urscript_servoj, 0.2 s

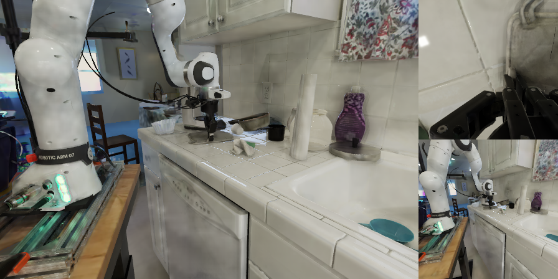R joints 21 21 15 -129 -13 149 41, 433 325 23, 0 -1 -100, -11 99 -1, 9. Camera 288 -620 284, 14 95 -27, 99 -15 -3
servoj([0.3704, 0.3685, 0.2592, -2.2518, -0.2255, 2.6088, 0.7154])
rq_move(230)

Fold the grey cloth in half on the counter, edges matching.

servoj([0.3685, 0.3644, 0.2620, -2.2552, -0.2207, 2.5960, 0.7119])
rq_move(254)
